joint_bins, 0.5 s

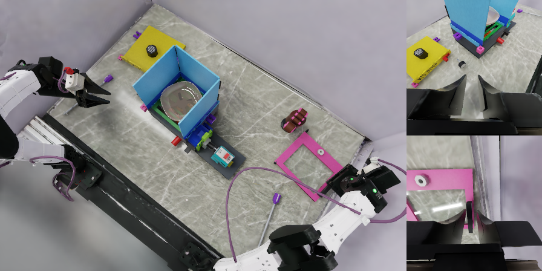R joints -24 144 128 -52 -4 -11, 506 -524 40, 39 -8 -92, -21 -98 0, 30. L joints 40 85 49 -58 72 95, 269 334 136, 58 -75 -31, -79 -61 0, 30. Camera 201 -149 883, 20 15 -97, 58 -81 0

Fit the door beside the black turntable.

128 125 132 122 128 132 0 128 128 128 128 128 128 90
